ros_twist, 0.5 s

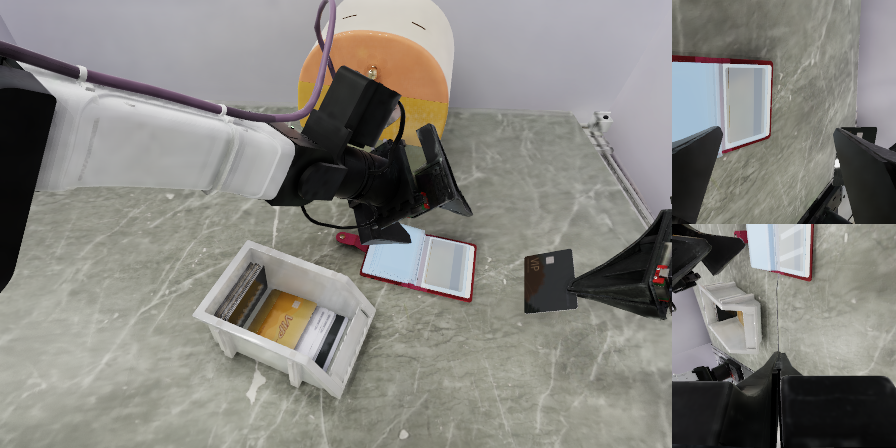R 244 -295 125, 53 62 -58, -19 -58 -79, 0. L 359 -153 93, 37 -73 -57, -14 -66 74, 91. Camera -14 -20 501, 66 -1 -75, 1 -100 3

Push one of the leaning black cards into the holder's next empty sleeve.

right_twist: {linear: {x: 0.000, y: 0.000, z: 0.000}, angular: {x: 0.00, y: 0.00, z: 0.00}}
right_gripper: {position: 0.000}
left_twist: {linear: {x: 0.013, y: 0.034, z: -0.006}, angular: {x: 0.00, y: 0.00, z: 0.00}}
left_gripper: {position: 0.092}
